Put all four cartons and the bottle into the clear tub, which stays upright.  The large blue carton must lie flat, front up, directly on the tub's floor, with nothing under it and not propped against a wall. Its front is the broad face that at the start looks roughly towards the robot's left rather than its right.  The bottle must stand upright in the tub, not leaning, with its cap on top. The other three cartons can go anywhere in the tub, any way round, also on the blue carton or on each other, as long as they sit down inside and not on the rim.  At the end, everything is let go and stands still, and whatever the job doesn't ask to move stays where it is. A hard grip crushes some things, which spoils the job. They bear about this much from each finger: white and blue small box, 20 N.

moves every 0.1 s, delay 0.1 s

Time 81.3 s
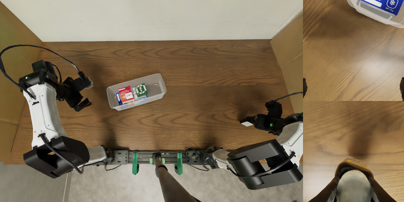C572 R623676285503592539599504484029 L420663305516597520564505424094

R469472518503500497500
R465477515
R464480514502501499500
R463481513
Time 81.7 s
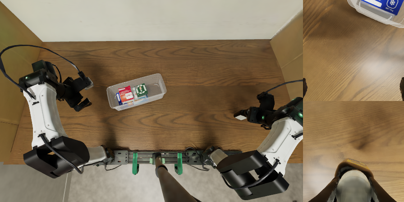C572 R613670291504591541599502488029 L420663305516597520564505424094

R463483512501502500500
R463484511
R464484511501503500500
R465483511501503500500
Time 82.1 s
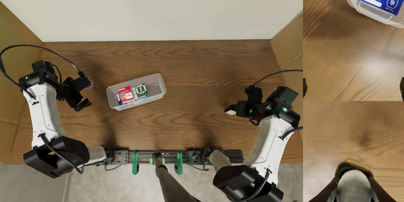C572 R599666296502591541600501492029 L420663305516597520564505424094

R466482512501503499500
R467479513502503499500
R469475515504504498500
R470472517505504498500
